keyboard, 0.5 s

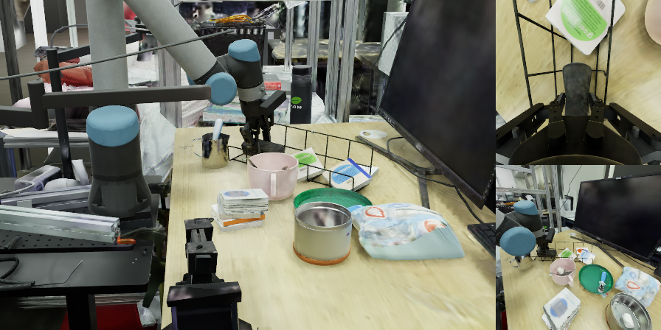R 38 520 1486, 17 96 24, -57 30 -76, 43. Camera 586, 0 37 93, 100 0 0

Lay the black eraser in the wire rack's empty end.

> z15
